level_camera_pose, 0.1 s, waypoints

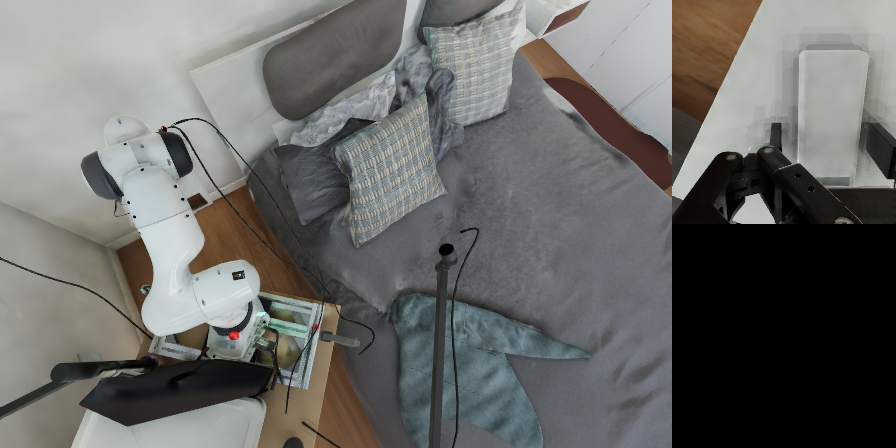R -692 1211 615, 0 100 -1, -86 0 50, 64. Camera 1373, 0 94 34, 100 0 0
R327803404500600499414500550064

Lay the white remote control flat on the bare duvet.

R327803404500600500414500550060
